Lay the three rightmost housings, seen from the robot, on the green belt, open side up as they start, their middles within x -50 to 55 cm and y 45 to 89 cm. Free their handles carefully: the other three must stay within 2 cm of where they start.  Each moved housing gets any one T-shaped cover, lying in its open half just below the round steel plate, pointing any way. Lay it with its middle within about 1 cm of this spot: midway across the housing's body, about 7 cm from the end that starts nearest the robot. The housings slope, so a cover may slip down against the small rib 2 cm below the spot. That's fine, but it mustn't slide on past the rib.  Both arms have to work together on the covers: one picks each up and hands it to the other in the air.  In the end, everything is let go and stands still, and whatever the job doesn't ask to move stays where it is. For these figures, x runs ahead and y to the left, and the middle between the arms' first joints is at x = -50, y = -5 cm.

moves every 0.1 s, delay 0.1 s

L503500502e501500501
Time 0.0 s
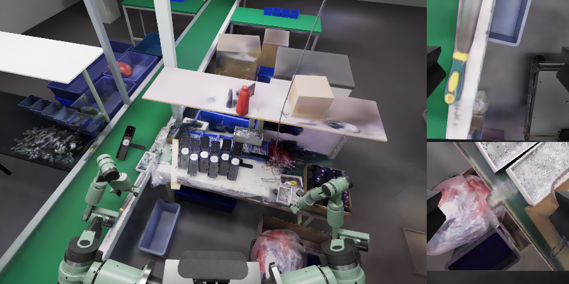C551 R619783380500596527578483560076e649766330 L392779386502600501600498498077e362756351

R501502499 L513500507e506498505
R501502499 L525502514502500500500e511497509
L537504521503499500500e517495513
L548505526504499500500e522493517
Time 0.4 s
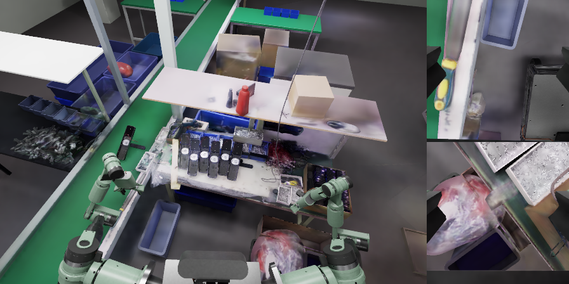C551 R619783380500596527578483560076e649766330 L399780390503600502600497499077e365755354

L558505530505500500500e527490520
L566505532507500500500e532487522
L573505534508499500500e536485523
L578506535510499501500e540481524
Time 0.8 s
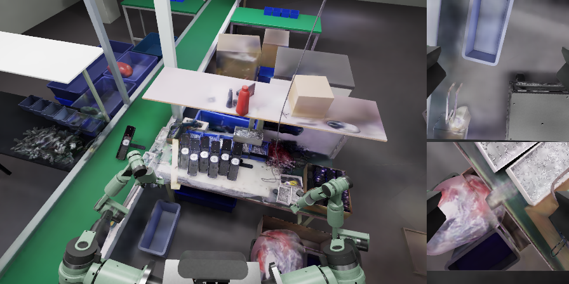C551 R619783380500596527578483560076e649766330 L424783403503599510600497502077e377751362

L581505536512500501500e543478523
L583504536514501501500e546476521
L583502535516501502500e548474519
L582500534517502502500e549472516
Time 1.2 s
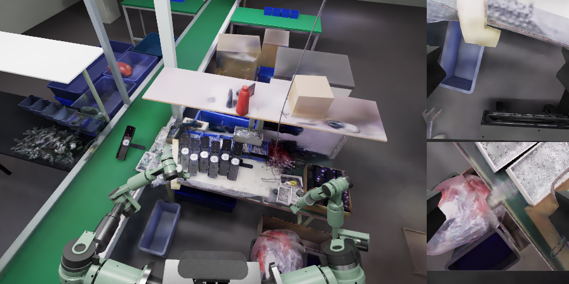C551 R619783380500596527578483560076e649766330 L458786418502596527600497504077e394742370

L580497534519503501500e548471513
L577493533521505500500e546470509
L574489531521506500500e545470506
L570485529521507500500e545471503
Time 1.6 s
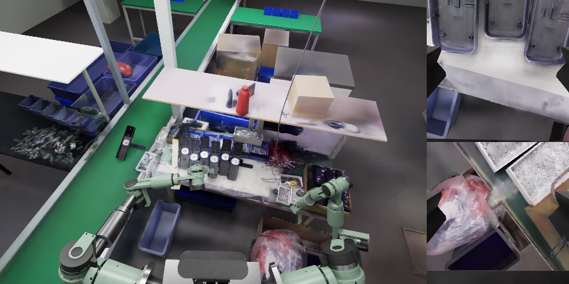C551 R619783380500596527578483560076e649766330 L491786432503585553600497500077e414730374

L566481526520508499500e541472500
L561479522519509499500e538474498
L556478518518510500500e534477496
L549478514516509500500e531480495
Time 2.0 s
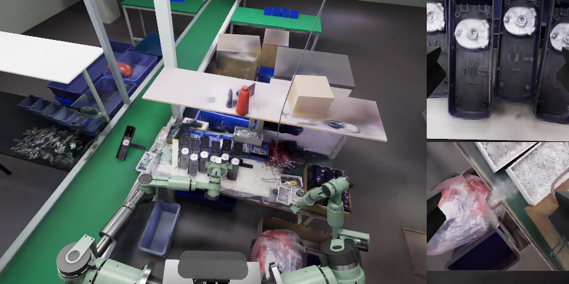C551 R619783380500596527578483560076e649766330 L515780442510569572599496490077e429720374

L542480511513508500500e526482494
L534483508511507501500e521486495
L525486504508505501500e515490496
L515492500504504500500e508494498
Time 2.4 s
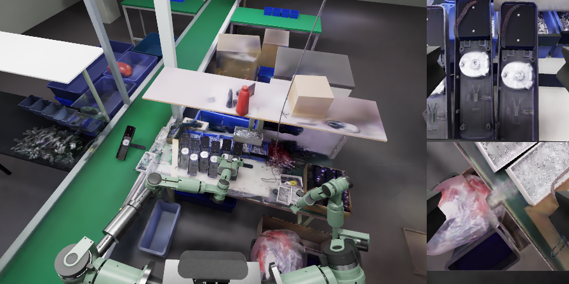C551 R619783380500596527578483560076e649766330 L533771448519552583597499478077e440713372

L507497498e502497500
L503499498
L501500498
L501500498
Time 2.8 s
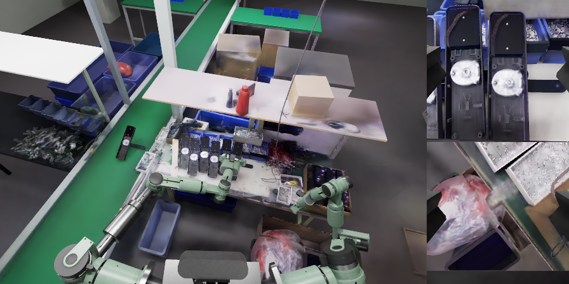C551 R619783380500596527578483560076e649766330 L536770448522550584597500475077e442713371

L501500498
L502500498
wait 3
L501508502e503504497
L504526507e510515492
L508544511e516526485
L510552510e520531480
L509545507e518528480
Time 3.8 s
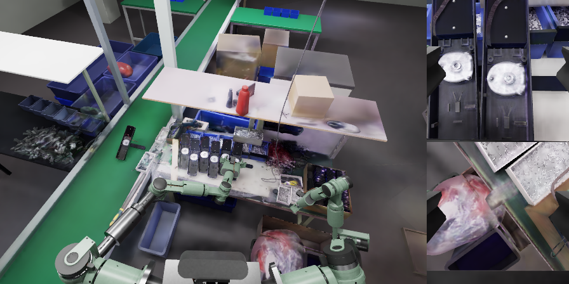C551 R619783380500596527578483560076e649766330 L538782452522550584597500475077e446718368

L506529503e511519486
L503512500e504508495
L501503500
hold
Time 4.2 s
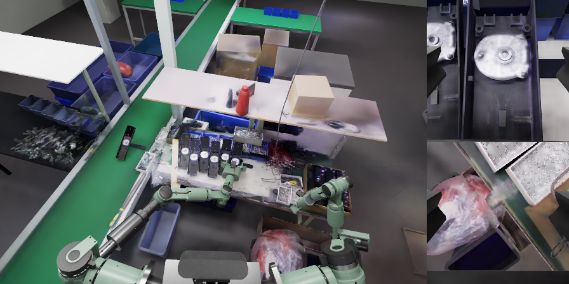C551 R619783380500596527578483560076e649766330 L540793453522550584597500475077e450726362

hold
hold
L502501501
L503503501500501500500
L503503501
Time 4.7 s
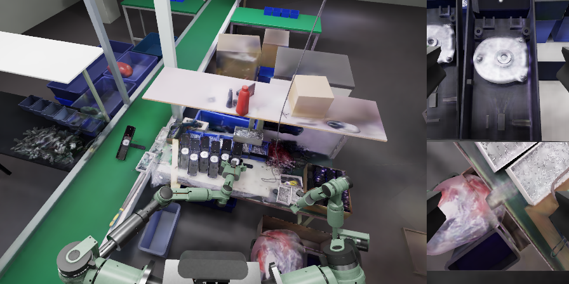C551 R619783380500596527578483560076e649766330 L540792454522550584597500475077e451726362

L502502502
L502502502
L502503501
L501503501
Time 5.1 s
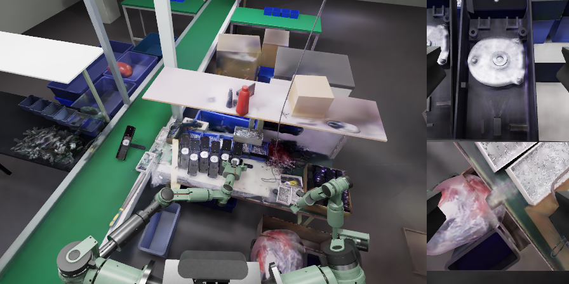C551 R619783380500596527578483560076e649766330 L541793454522550584597499474077e452726361

L500503500
L500502500
L500502501e503496500
L500502501e504495500
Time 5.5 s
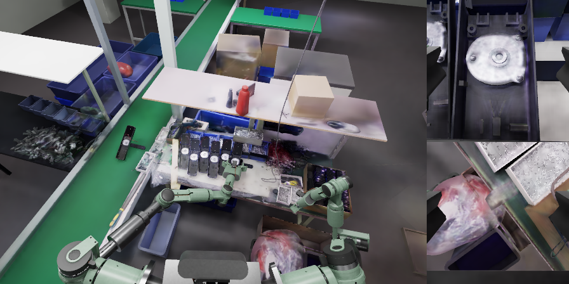C551 R619783380500596527578483560076e649766330 L541795455522550584597500474077e453727360

L501501501
L501502501
L500503501
L500502501
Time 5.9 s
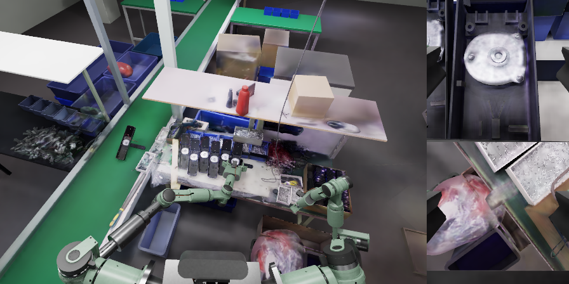C551 R619783380500596527578483560076e649766330 L542795455522550584597500474077e454726360

L500502501
L501502501
L501502501
hold
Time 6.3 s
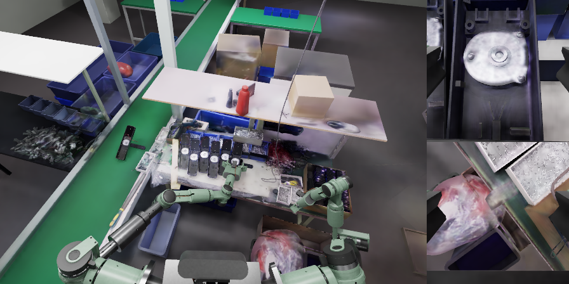C551 R619783380500596527578483560076e649766330 L542796456522550584597500474077e454727359

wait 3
L500501500
L500502500
L500501500500500500471
L500501500500500500471
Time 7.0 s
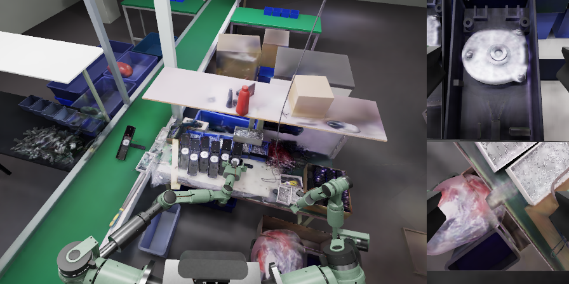C551 R619783380500596527578483560076e649766330 L542796456522550584597500474074e455727358

L499500501501500500477
L500500500500500500488
L500500500500500500488
L500501500500500500488
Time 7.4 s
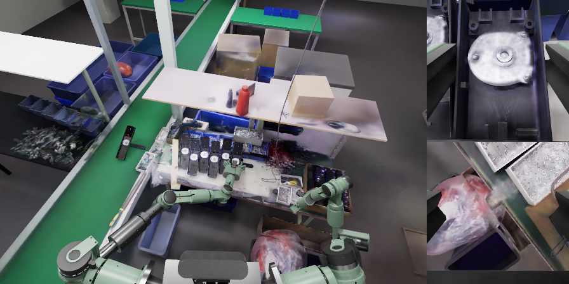C551 R619783380500596527578483560076e649766330 L541796456522549584597501474061e455727359

L500496500
L500490500
L500481500
L500473501
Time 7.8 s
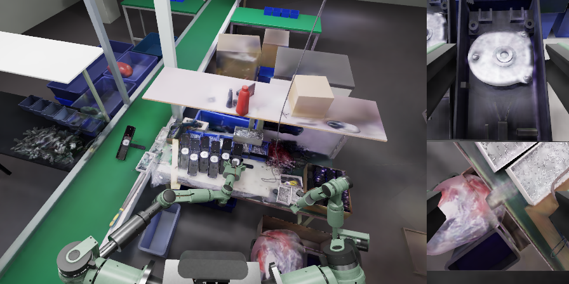C551 R619783380500596527578483560076e649766330 L542795455523551583596500474061e454725360

L499463500
L498456499
L495451489e486462519
L493451479e483460519
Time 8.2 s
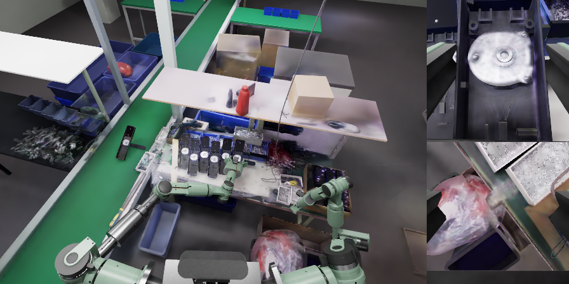C551 R619783380500596527578483560076e649766330 L542780452523551583596500473061e450715366

L490451473
L489453468
L488455469
L489457470
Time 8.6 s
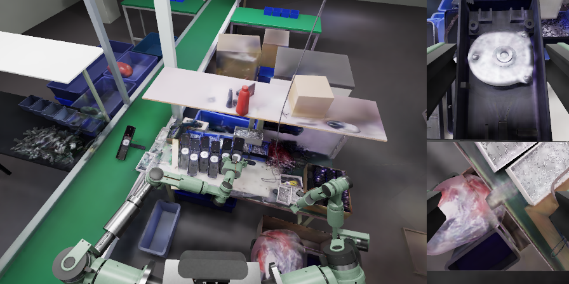C551 R619783380500596527578483560076e649766330 L538762439523551583596500473061e443701372

L491465475
L493472481
L496485491
L499494498
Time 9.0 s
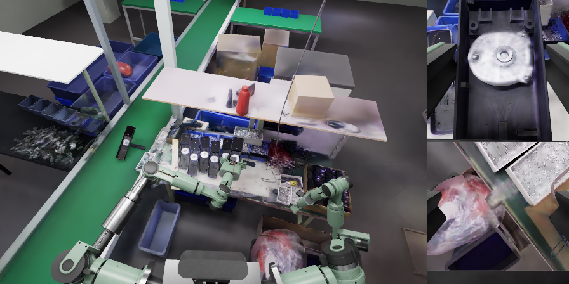C551 R619783380500596527578483560076e649766330 L534750430523551583596500473061e440693374

L499498501
hold
L500498501
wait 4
L499500500e499502501
L495502501499499498490e494509503
L489504502498497496490e487518505
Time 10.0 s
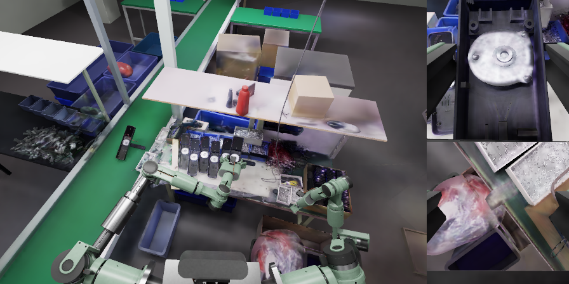C551 R619783380500596527578483560076e649766330 L534749430523550583596500473061e439694375

L480506505497496496490e481527506
L472507508496495494490e473535507
L460508513495492492490e467543506
L446510518495488492490e462550502
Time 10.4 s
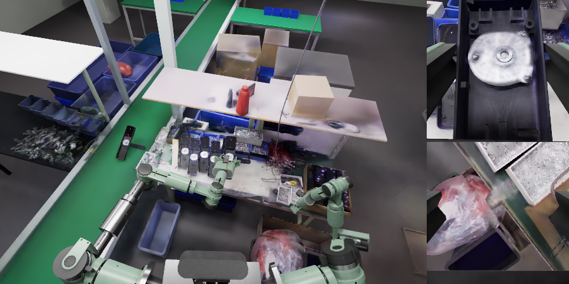C551 R619783380500596527578483560076e649766330 L524750433521552582598491480061e430706377

L430514522495485492490e458556497
L413519525495482492490e452560492
L393524525495478493490e447561484
L374529521495474494490e444562476
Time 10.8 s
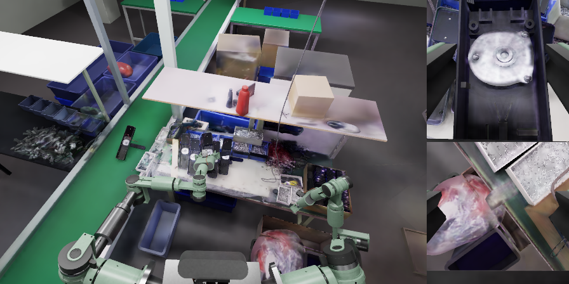C551 R619783380500596527578483560076e649766330 L492755443508556582598480505061e411729375

L356534512495471496490e442560468
L341536499495469499490e440556461
L330537481495467501490e440550454
L400522483497480501490e465528471
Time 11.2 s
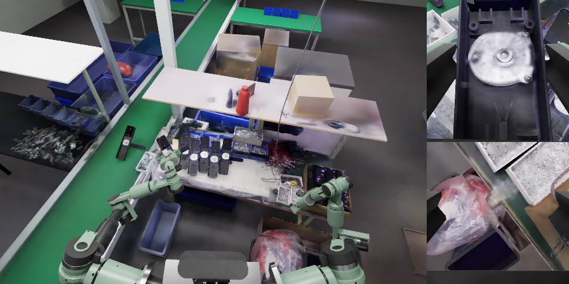C551 R619783380500596527578483560076e649766330 L430768448475562575586478547061e388752363

L399520472496479502490e467523468
L358523450495471504490e454529452
L395517460496478504490e466519465
L407513450496480504490e469516463
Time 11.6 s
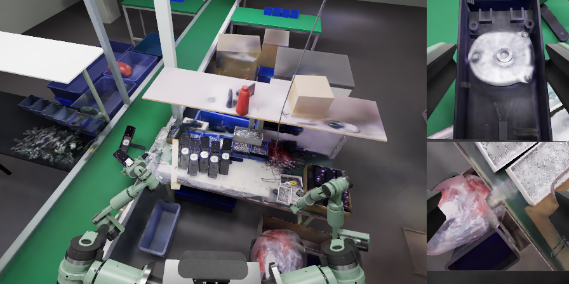C551 R619783380500596527578483560076e649766330 L379777434448564557564485575061e370763347

L377508425496473507490e460517450
L411505444497480506490e471510465
L427501442497482505490e475506467
L408494419496476507490e469505457
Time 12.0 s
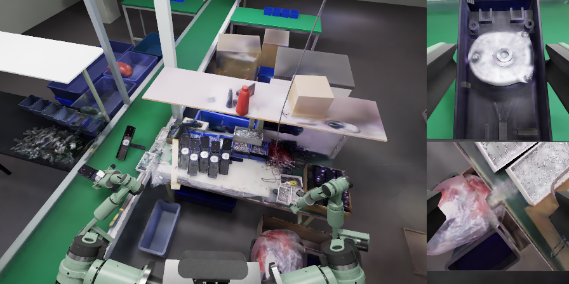C551 R619783380500596527578483560076e649766330 L341779412430561536540492591061e357768332

L403488404495473509490e466503452
L427485417497478508490e473500458
L445484431498482507490e478498466
L463486449498487505490e484497476
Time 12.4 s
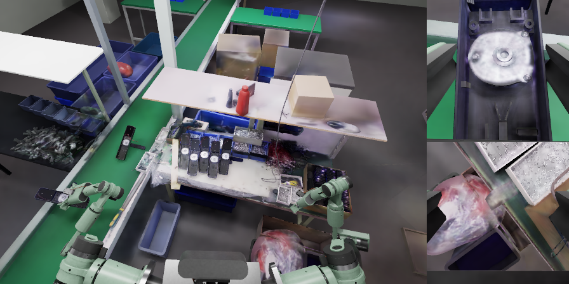C551 R619783380500596527578483560076e649766330 L306774377416553506507500600061e346769316

L480492471499493503490e491498486
L493497489e497500493
L498499497
hold
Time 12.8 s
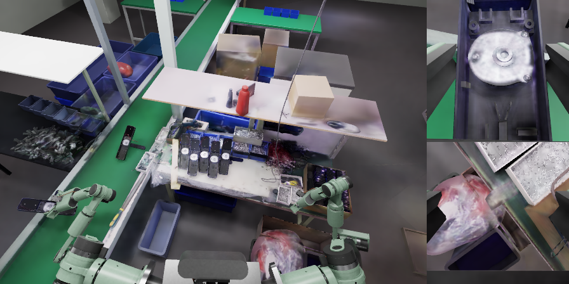C551 R619783380500596527578483560076e649766330 L298771367414550498498501600061e342769310

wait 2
L499514502e504505493
L499547503e512515478
L500572499e518520466
L502563495e516516470
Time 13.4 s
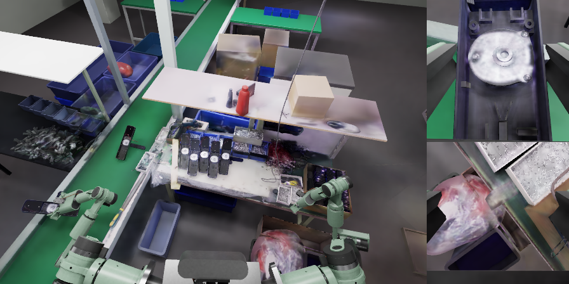C551 R619783380500596527578483560076e649766330 L297783368413550499498499600061e344772305

L501530495e508507486
L500505499
hold
hold
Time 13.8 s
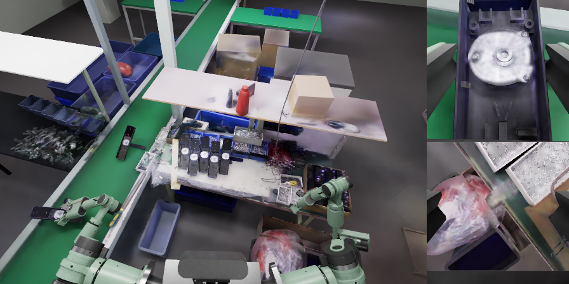C551 R619783380500596527578483560076e649766330 L298795367414550498499501600061e348775299

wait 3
L500501499
L499502499
L499503500
L500503500
L500502499
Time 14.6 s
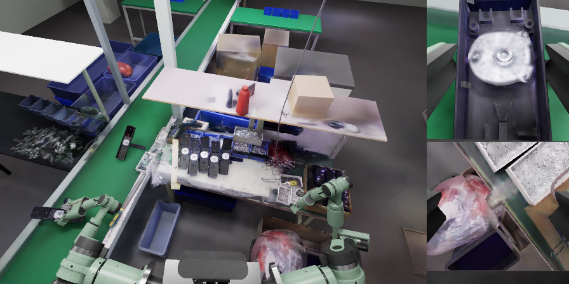C551 R619783380500596527578483560076e649766330 L298796367413550498499501600061e348775298

L500502499
L500502500
L500502500
L500503500
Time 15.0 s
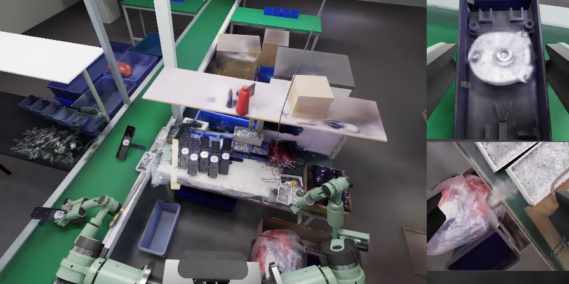C551 R619783380500596527578483560076e649766330 L298797367413550498499501600061e348776298

L500503500
L500503500
L500503500
L500502500
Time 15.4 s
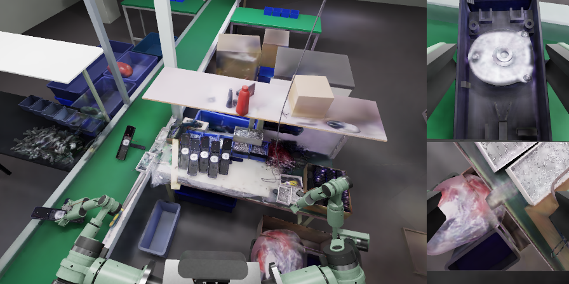C551 R619783380500596527578483560076e649766330 L298798367413550498499501600061e349776298

L500503499
L501503499
L501503500
L500503500
L500503500
L500504500
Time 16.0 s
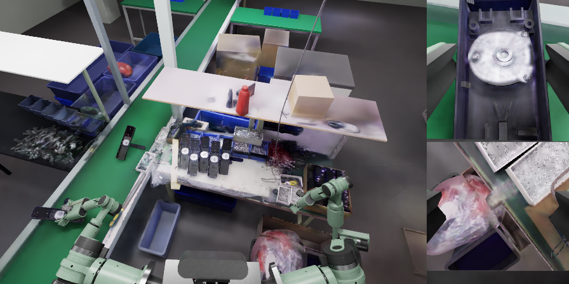C551 R619783380500596527578483560076e649766330 L297798367413549499499500600061e349776298

L501504500
L500500500
L500500500
hold
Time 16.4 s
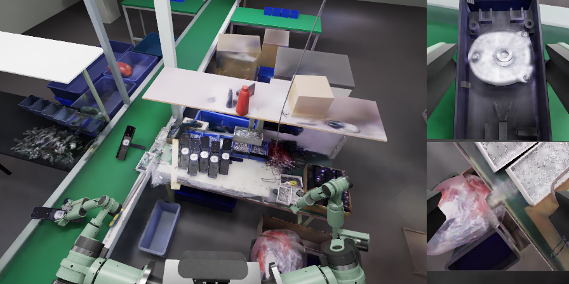C551 R619783380500596527578483560076e649766330 L297798367413549499499500600061e349776297

hold
L501502500500500500515
L501502500500500500515
L500501500500500500513
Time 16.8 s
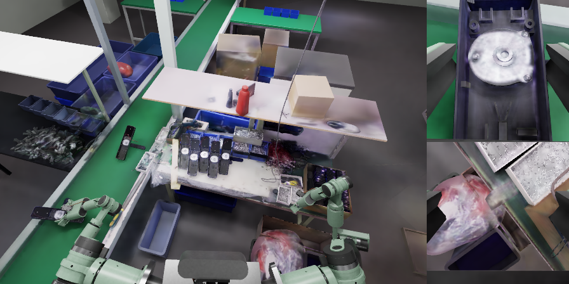C551 R619783380500596527578483560076e649766330 L297798367413549499498500600065e349776297

L500500500500500500506
hold
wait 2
L502495500
L504491500
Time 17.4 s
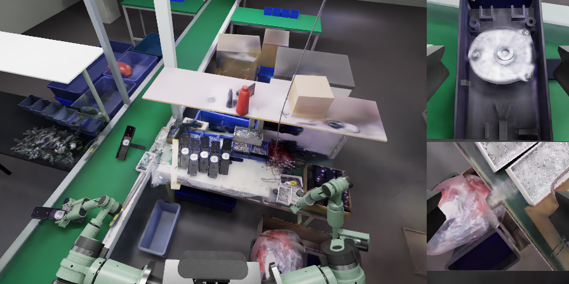C551 R619783380500596527578483560076e649766330 L297798367413549498498500600073e349776298

L508483500
L511476500
L511464501
L511455502
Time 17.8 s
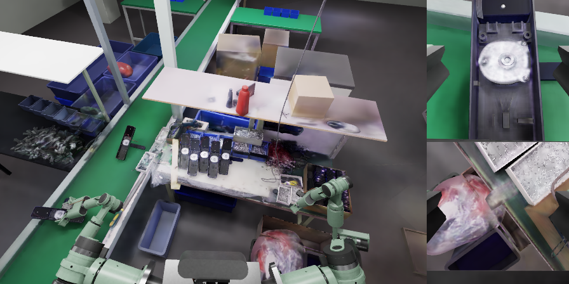C551 R619783380500596527578483560076e649766330 L301790366413550498498501600073e348775301

L506455502
L501458501
L499476500
L500493501
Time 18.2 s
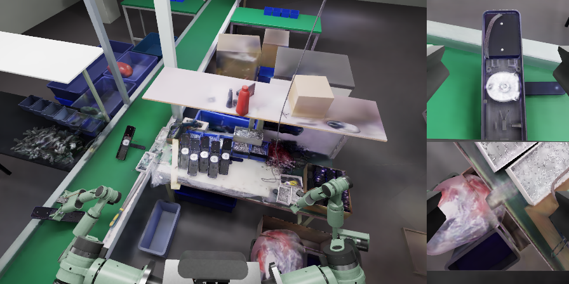C551 R619783380500596527578483560076e649766330 L303773367413550498498500600073e346771310

hold
hold
L502502504500501500500e501500501
L511506517500505499500e505501506
L524512535500509498500e511502514
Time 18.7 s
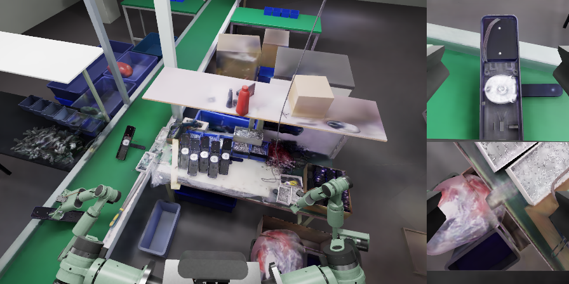C551 R619783380500596527578483560076e649766330 L304772368413550500500500600073e346770313

L538517552500513496500e516503522
L554520565500518495500e521502528
L570521576501522495500e526501533
L587521583502525494500e532499538
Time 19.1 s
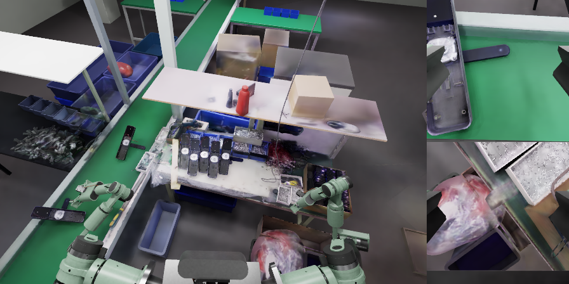C551 R619783380500596527578483560076e649766330 L323780392418554519522500598073e353771322

L605519585502527494500e537496543
L622515583502529494500e542492546
L636511577502530494500e546487548
L647506567502531495500e549482548
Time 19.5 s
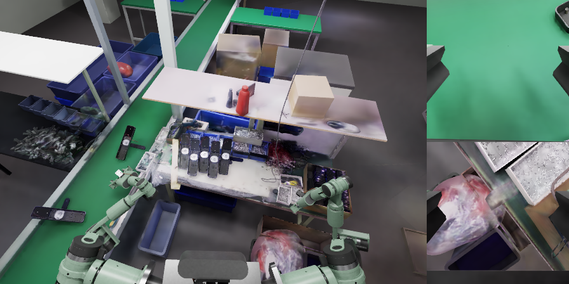C551 R619783380500596527578483560076e649766330 L370788426438560550559494581073e369769339

L653501554503531496500e552477546
L655497540503530497500e554472543
L651494527502529498500e555467540
L642492515503528500500e555462536
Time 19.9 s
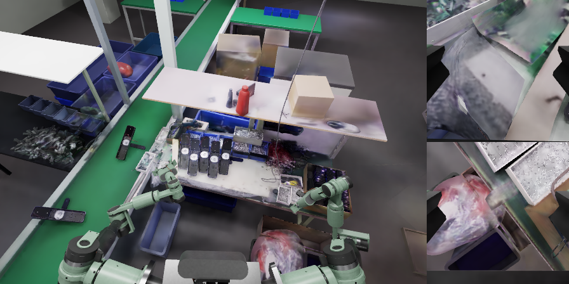C551 R619783380500596527578483560076e649766330 L435790445470561573587488547073e391759357

L630492505503526502500e554460530
L616492499503523503500e553458525
L601492496504520503500e551456519
L586491496504517504500e548457514
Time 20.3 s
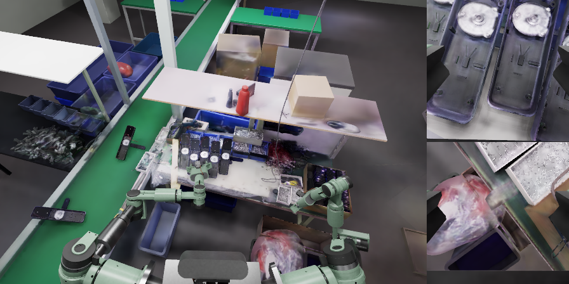C551 R619783380500596527578483560076e649766330 L488788446497558582599488512073e414742368

L571491498505514505500e545458509
L559490499505512505500e541461505
L547488502505510504500e535464502
L537487504505507503500e530468499
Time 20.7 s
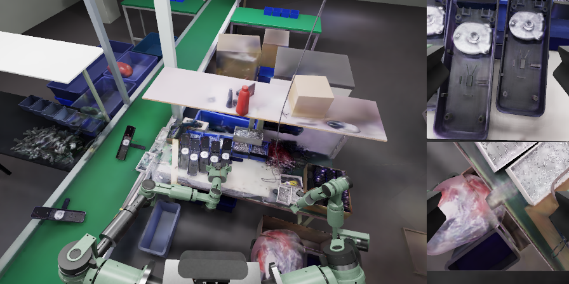C551 R619783380500596527578483560076e649766330 L517785444510553584600495492073e432726371

L528487506505505503500e526474497
L522488506504504503500e520479497
L515491505503503502500e514484498
L508494502e507491499
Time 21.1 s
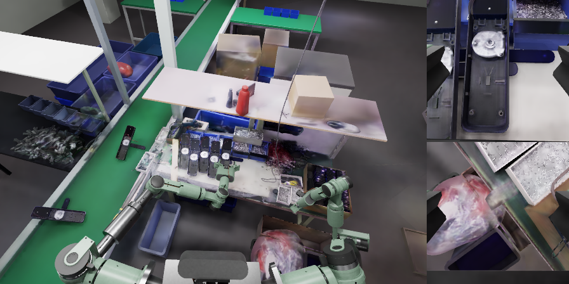C551 R619783380500596527578483560076e649766330 L528781446514548587599499484073e442716370

L503497501e502497500
hold
hold
hold
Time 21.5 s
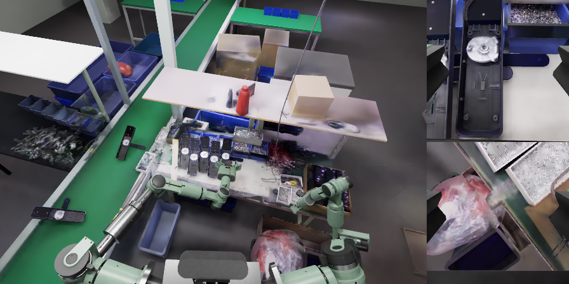C551 R619783380500596527578483560076e649766330 L529780447515547587599500483073e444715370

hold
L500505503e501503499
L502519510e505512495
L504531516e509520490
L504537517e511524487
L503532515500501500500e510522487
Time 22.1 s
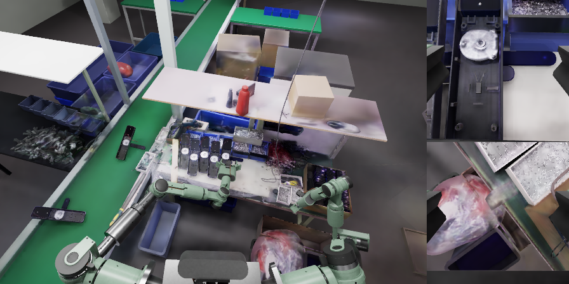C551 R619783380500596527578483560076e649766330 L530788452515547587599500484073e446719367

L502521509e505515492
L501509503e502506497
L501502500
hold
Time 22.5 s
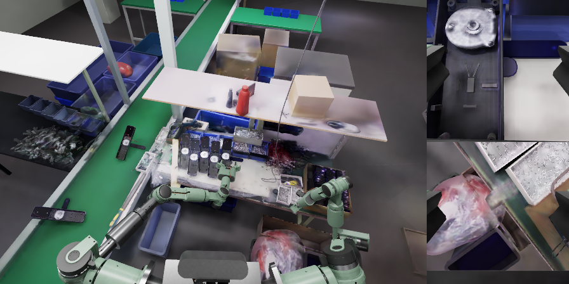C551 R619783380500596527578483560076e649766330 L531795455515547587598500483073e449725364

hold
hold
L502501502500499500460
L505503503500498500460
L505507502500499500460
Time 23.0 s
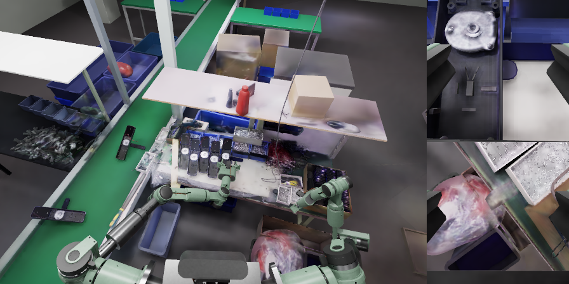C551 R619783380500596527578483560076e649766330 L531795456514547587599500484057e450725362

L503510502500500500473
L500506502500500500472
L500502500500500500481
L500500500500500500490
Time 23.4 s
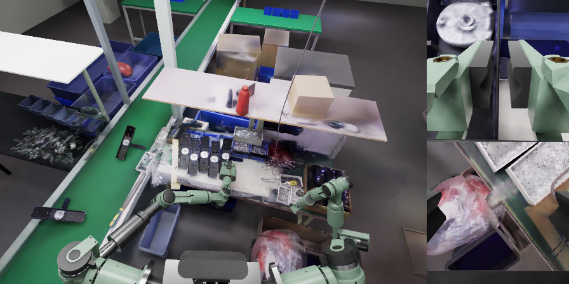C551 R619783380500596527578483560076e649766330 L532798457514547587599500485007e453728359

hold
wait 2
L505498499500502501498
L511496498500504500498
L514498498500505500498
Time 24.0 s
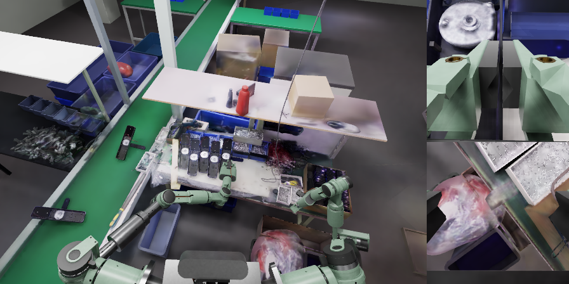C551 R619783380500596527578483560076e649766330 L533798457515547587599500484003e453728359

L514500498500504500498
L510502498
L506504498
L502502499500501500540
